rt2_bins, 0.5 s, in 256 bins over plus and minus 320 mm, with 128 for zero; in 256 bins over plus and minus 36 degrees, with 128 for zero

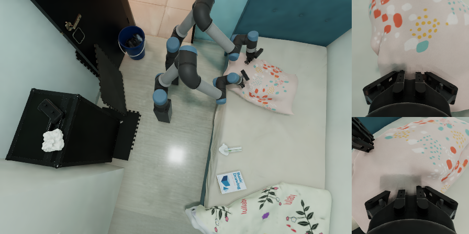R 654 56 589, 51 36 -78, 59 -81 1, 8. L 700 251 590, 33 -19 -92, -51 -86 0, 17. Camera 221 -673 1881, -5 23 -97, 98 21 0

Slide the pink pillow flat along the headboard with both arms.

0 135 138 128 127 128 132 255 133 138 128 129 129 132 254
